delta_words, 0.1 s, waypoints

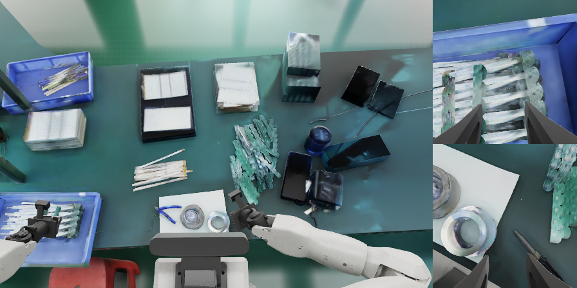R 81 1223 354, -28 86 44, 86 2 51, 35. L -626 1236 334, 4 79 61, 99 3 -11, 40. Camera 1368, 0 88 47, 100 0 0

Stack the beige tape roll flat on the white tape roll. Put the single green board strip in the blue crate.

done
